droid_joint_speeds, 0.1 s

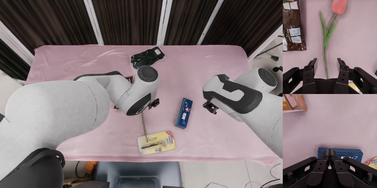R joints 4 7 -16 -139 23 145 29, 483 -327 122, 5 18 -98, -97 25 -1, 1. L joints -6 20 -23 -129 14 146 -88, 466 -20 87, -1 0 -100, 7 -100 0, 43. Camera 197 -8 866, 40 1 -92, 6 -100 2

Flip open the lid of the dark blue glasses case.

[-0.14, 0.06, 0.04, -0.04, 0.58, -0.13, -0.53, 1.00, 0.00, 0.00, 0.00, 0.00, 0.00, 0.00, 0.00, 0.50]
